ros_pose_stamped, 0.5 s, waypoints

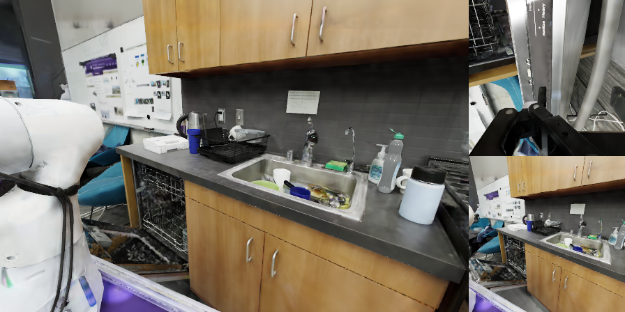R 127 520 -294, 93 10 -35, -36 11 -93, 68. Camera -153 -410 319, 91 32 -28, 34 -94 2
pose: {position: {x: 0.1274, y: 0.5196, z: -0.2941}, orientation: {x: -0.570, y: 0.592, z: -0.348, w: 0.451}}
gripper: {position: 0.0684}

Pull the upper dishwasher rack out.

pose: {position: {x: 0.1241, y: 0.5101, z: -0.1475}, orientation: {x: -0.568, y: 0.594, z: -0.356, w: 0.444}}
gripper: {position: 0.0679}
